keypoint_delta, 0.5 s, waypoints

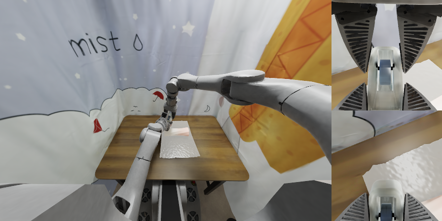R 32 551 602, -5 98 21, 93 12 -35, 61. L 16 573 565, 24 57 79, 93 10 -36, 61. Base. Camera 696, 0 63 78, 100 0 0

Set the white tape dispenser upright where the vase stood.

R500500500463496514535506488 L500500500462495515539505486
